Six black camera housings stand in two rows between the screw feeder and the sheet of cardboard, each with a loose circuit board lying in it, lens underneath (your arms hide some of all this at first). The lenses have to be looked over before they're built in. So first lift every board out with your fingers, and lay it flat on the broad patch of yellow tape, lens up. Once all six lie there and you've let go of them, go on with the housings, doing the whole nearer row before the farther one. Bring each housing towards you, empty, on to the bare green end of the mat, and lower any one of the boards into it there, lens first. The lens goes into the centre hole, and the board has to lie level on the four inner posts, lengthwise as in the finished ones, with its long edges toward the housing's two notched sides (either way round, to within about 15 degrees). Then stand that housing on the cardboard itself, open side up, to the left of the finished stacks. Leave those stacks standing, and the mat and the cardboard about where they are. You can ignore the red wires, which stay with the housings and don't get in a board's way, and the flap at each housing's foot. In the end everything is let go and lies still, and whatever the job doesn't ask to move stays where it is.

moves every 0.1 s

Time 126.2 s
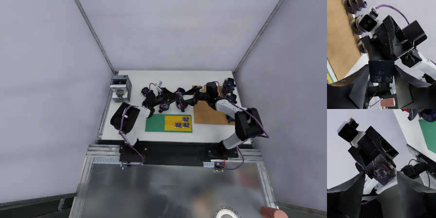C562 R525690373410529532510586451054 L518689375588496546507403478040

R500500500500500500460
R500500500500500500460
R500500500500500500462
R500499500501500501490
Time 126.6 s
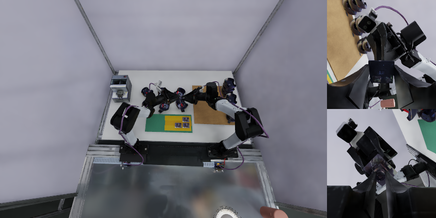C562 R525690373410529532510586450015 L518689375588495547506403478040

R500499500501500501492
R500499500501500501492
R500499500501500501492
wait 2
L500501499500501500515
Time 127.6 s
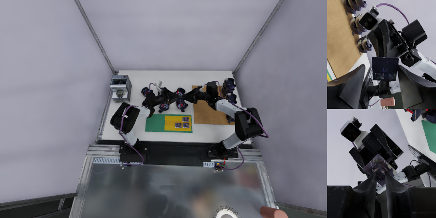C562 R525689374409527533509588452015 L518689375589495546506403478054

R501505497
R501505497
R507508496498498497490 L492503498500501501500
R512510496499497495490 L483505494500502501500
R510516492504493488490 L471513500502505509500
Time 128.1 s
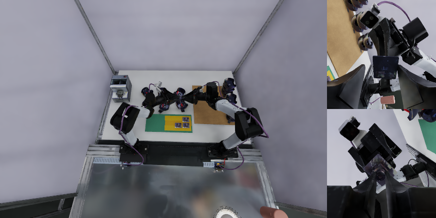C562 R525691373410529531512587451015 L516691374590498545508402480054

R506519490510489483490 L462516508506508515500
R501519489518484477490 L460513516511510520500
R497518489524481473490 L465510519514512522500
R496524489528479469490 L472506518516513521500
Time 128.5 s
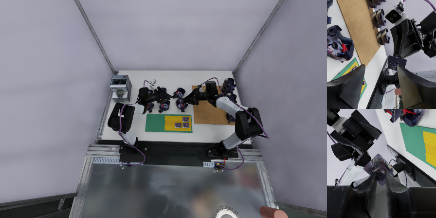C562 R526695370412541525532589467015 L503697380591511541524407473054

R495530486528477466490 L474507515515514521500
R497533486529477464490 L474511513513513521505
R499533488530477463490 L474513513511512521505
R500531489531478463490 L474516513510512521500
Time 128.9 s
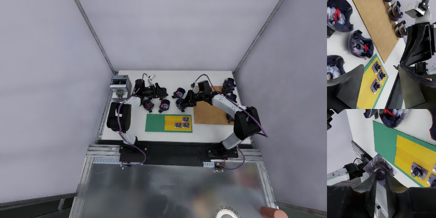C562 R522703365422560519561579501015 L495698387591524535538418457058

R501530491531478463490 L473521513508511521500
R501528494531478463490 L471525513508511523500
R502526497532478463490 L469525513508512523500
R502524499532479463490 L465524516510513526500
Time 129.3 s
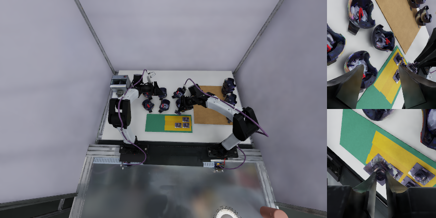C562 R520711359438576521577552537015 L487703393587539530549432445058

R502522499532479464490 L461524520511512528500
R501519501531481467490 L455528524513513532505
R500517503530482470490 L450531526514514535505
R501524506524487478490 L445533530516515538505
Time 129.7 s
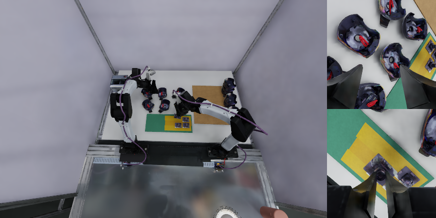C562 R517718354454583530575518564015 L476710403577558528558457431063

R502532508519492485490 L442533532517516540500
R506534508513496491490 L441531533517516540500
R506530508509499494490 L442528534518515540500
R502516509507499497490 L449523530515513535500
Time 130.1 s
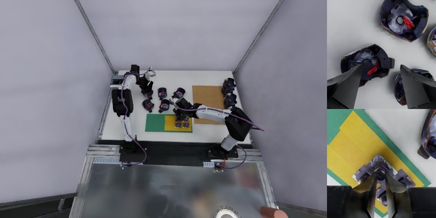C562 R519728353460585534572506569015 L461719413557577530556491418064

R499507509507500499490 L455519526513511530500
R499503508506500499490 L465512521510509523500
R501502506505500498490 L473508517507506517500
R501501505504500498490 L480503513505504512500
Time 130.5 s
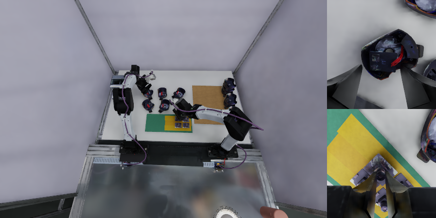C562 R518729355459584537572505569015 L453725418543584532548509413064

R501500505503500498490 L486499512504502508500
R501506504502500497490 L490497509503501505500
R501511504501500495490 L492496508502500503500
R501513504501500495490 L494496507
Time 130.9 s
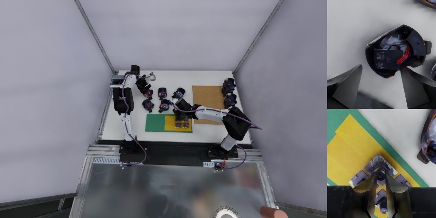C562 R518731355461585536572504569015 L451725419540586533545513411064

R501511503500500496490 L494496507
R499503504 L494496506
R499500505 L495497504
R499500505 L497499500
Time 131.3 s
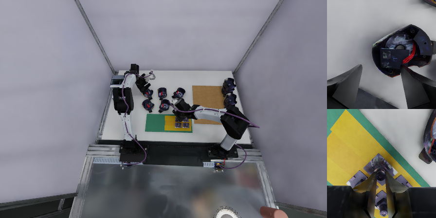C562 R519733354462586535572503569015 L450724421539585535545516412064

R499500505 L499501498
R499500505 L501502497
R499500504 L501501497
R499500504
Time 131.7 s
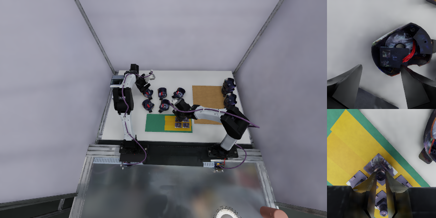C562 R519733354462586535572503569015 L450724421538586534545515412064

R499500504
R499500504
R499500504
R499500504
R500500502502500499522 L509501497499500499496
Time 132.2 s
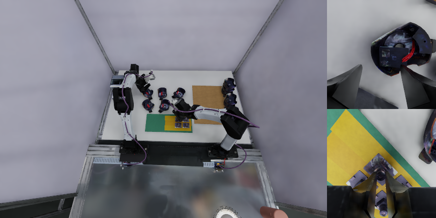C562 R519733354462586535572503570015 L450724420538586534545515412064

R500500500502500499522 L516503494498501499500
R500500500502500499520 L518508493496501499494
R500498499 L518513493495501499500
R500497499 L514515493495500499500
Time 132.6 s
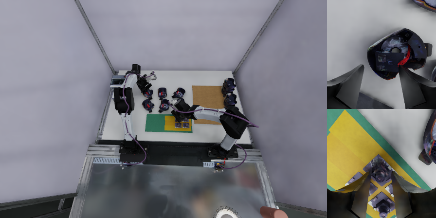C562 R519734355463585536572501570036 L453725420539586532544513411058

R501498499 L508516495495499499500
R501498499 L504511496496499499500
R501498499 L503507497
R501498499 L503505497
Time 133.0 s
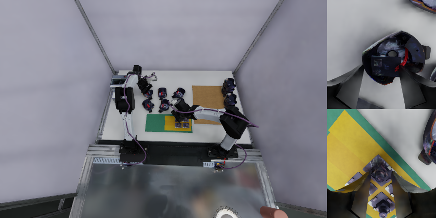C562 R519734355463585537572501570036 L454728419539587530544511411058

R501498499 L503503497
R501498499 L503503498
R501498499 L503503498
R500497499 L504507498
R500497500 L504511498497500499500
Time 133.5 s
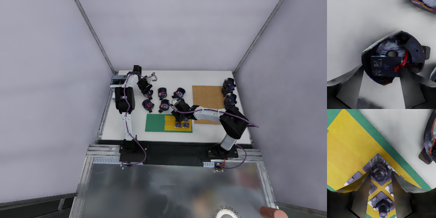C562 R519734355464586536572501570036 L454728419539587530545510411058

R499496500 L504512498
R500497500 L504511499
R500498500 L504506500
L504502500
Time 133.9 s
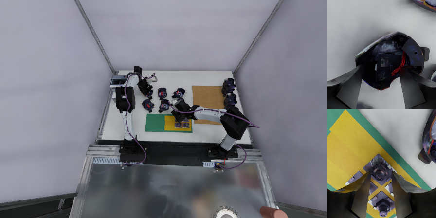C562 R519733355463585537572501570036 L454732419539588527545508411058

L504500501
L504500501
L504500501
L504500501
L503500501
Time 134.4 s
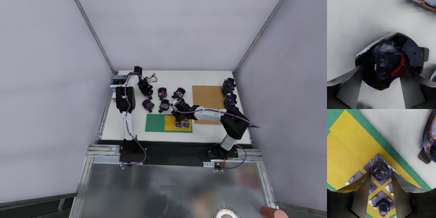C562 R519733355463585537572501570036 L454732419539588527545508411058

L502500501
hold
hold
hold
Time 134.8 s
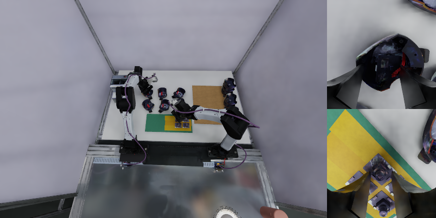C562 R519733355463585537572501570036 L454731419539588528544508411058

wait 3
L500492498501500500500
L500484498503500500500
L499478498504499500500
L499471498505499500500
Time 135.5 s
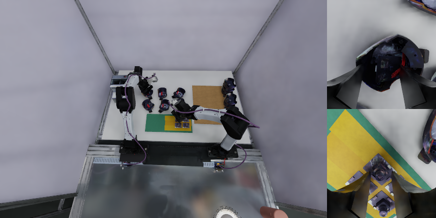C562 R519733355463585537572501570036 L455731419540587528544508411058

L499470498506499500500
L499468499506500500500
L499472498505500500500
L499478498504500500500
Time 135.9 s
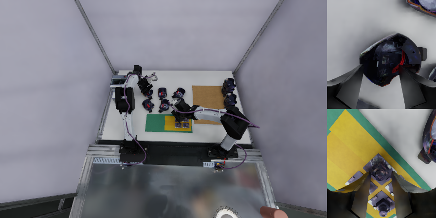C562 R519733355463585537572501570036 L455728419540587530545510411058

L498482498503500500500
L498482498503500500500
L498482498503500500500
L498482498503500500500
L499483498
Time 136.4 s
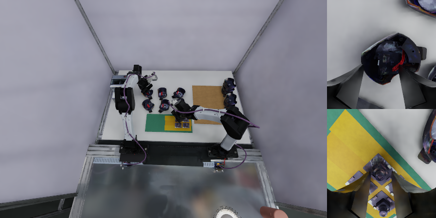C562 R519733355463585537572501570036 L455725419540586532545512411058

L499488497
L499496497
L499504497
L499507497
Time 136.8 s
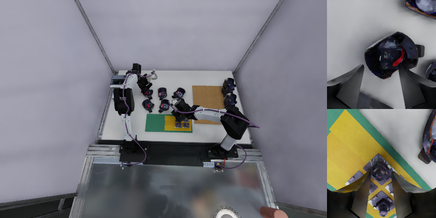C562 R519733355463585537572501570036 L455722419540585534545514412058

L499506498
L500505500
L500504501
L500504501
L500504501
L500504501
L500504501
L500504501
L500504501
L500504501
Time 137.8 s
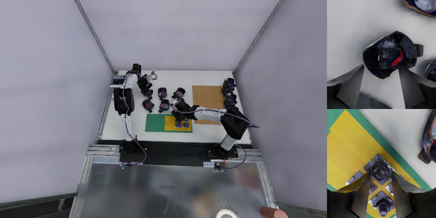C562 R519733355463585537572501570036 L455722418540586533545513411058

L500504501
L500502501
hold
hold
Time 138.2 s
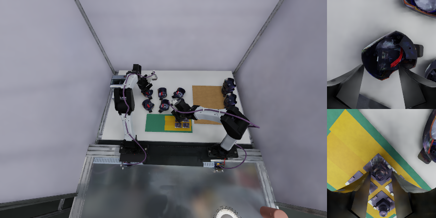C562 R519733355463585537572501570036 L455723418540586532545512411058

L500498501
L499498501
L499490503502498501500
L498482505503496501500
L498482508507485502500
L496482511512475502500
L496483509515464503500
L498481507518459503500
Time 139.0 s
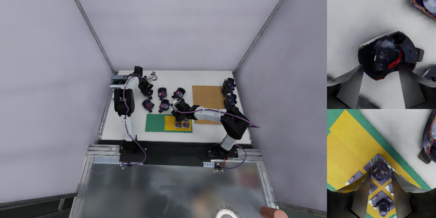C562 R519733355463585537572501570036 L454726416531586540560515421058

L498477512521455503500
L495476514523452503500
L493478514523450503500
L490480512522449503500
